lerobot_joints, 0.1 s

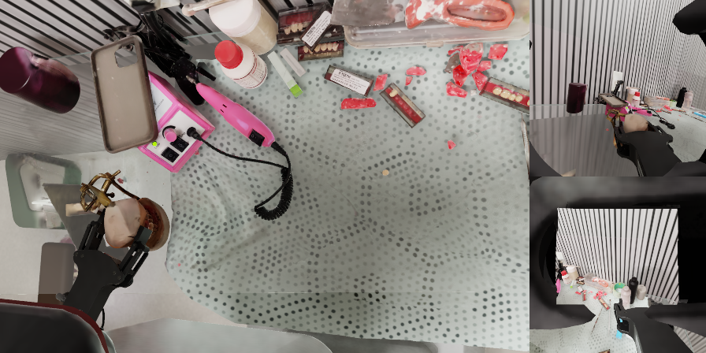R joints -22 99 -27 -99 -87 -101 118, 241 -426 234, 76 29 -58, 37 -93 1, 66. L joints 48 -126 77 51 58 88 -45, 154 220 58, 92 -34 -21, -30 -94 17, 60. Camera 158 -200 727, 9 32 -94, 4 -95 -32
{"right_j1.pos": -22.0, "right_j2.pos": 98.7, "right_j3.pos": -27.1, "right_j4.pos": -98.5, "right_j5.pos": -87.1, "right_j6.pos": -101.1, "right_j7.pos": 117.8, "right_grip.pos": 100, "left_j1.pos": 48.1, "left_j2.pos": -126.2, "left_j3.pos": 77.1, "left_j4.pos": 51.2, "left_j5.pos": 58.2, "left_j6.pos": 87.9, "left_j7.pos": -45.3, "left_grip.pos": 92}

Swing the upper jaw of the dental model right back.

{"right_j1.pos": -22.0, "right_j2.pos": 98.7, "right_j3.pos": -27.1, "right_j4.pos": -98.5, "right_j5.pos": -87.1, "right_j6.pos": -101.1, "right_j7.pos": 117.8, "right_grip.pos": 100, "left_j1.pos": 53.2, "left_j2.pos": -126.0, "left_j3.pos": 79.6, "left_j4.pos": 61.4, "left_j5.pos": 60.0, "left_j6.pos": 84.1, "left_j7.pos": -57.5, "left_grip.pos": 86}
